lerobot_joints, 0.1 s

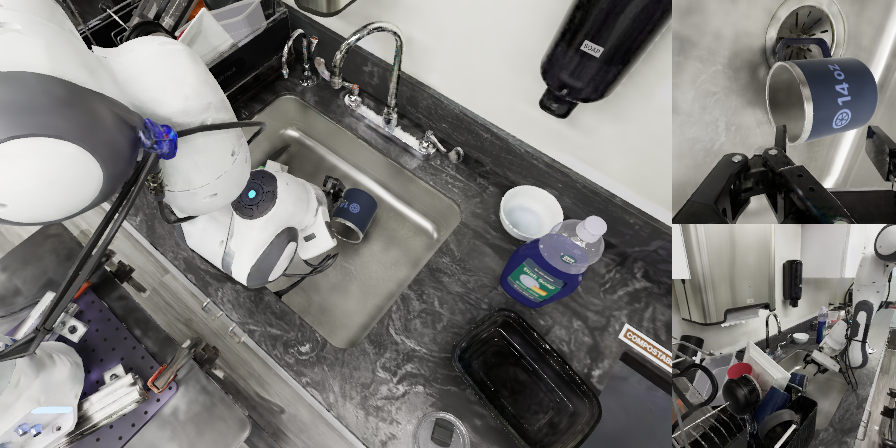R joints -18 46 -3 -131 -26 208 81, 571 -132 -13, 50 0 -87, 84 26 48, 61. Camera 242 -416 781, 35 30 -89, 65 -76 0
{"j1.pos": -18.2, "j2.pos": 45.8, "j3.pos": -3.0, "j4.pos": -131.2, "j5.pos": -26.1, "j6.pos": 207.6, "j7.pos": 80.5, "grip.pos": 69}

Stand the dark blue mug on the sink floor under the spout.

{"j1.pos": -17.5, "j2.pos": 47.8, "j3.pos": -3.7, "j4.pos": -129.1, "j5.pos": -24.0, "j6.pos": 209.2, "j7.pos": 79.8, "grip.pos": 70}
